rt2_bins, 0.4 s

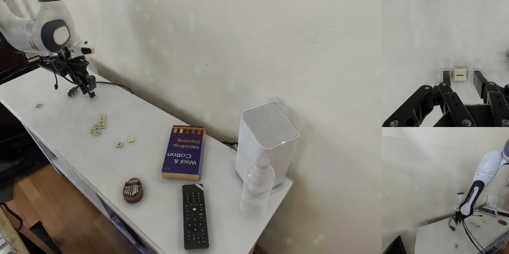R 498 238 27, 0 -1 -100, -12 99 -1, 36. Camera 181 -616 595, 52 50 -70, 66 -75 -5

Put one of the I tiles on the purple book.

0 128 128 124 128 128 128 145
